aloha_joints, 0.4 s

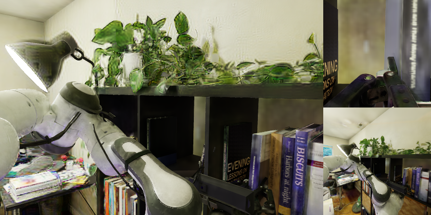R joints 44 81 -60 -135 -147 81 63, 604 -248 115, 95 -4 32, -4 -100 0, 26. Camera 23 -448 346, 72 69 -7, 70 -72 1
[0.771, 1.416, -1.041, -2.361, -2.574, 1.412, 1.095, 0.30]

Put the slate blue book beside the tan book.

[0.760, 1.433, -1.013, -2.352, -2.565, 1.413, 1.090, 0.55]
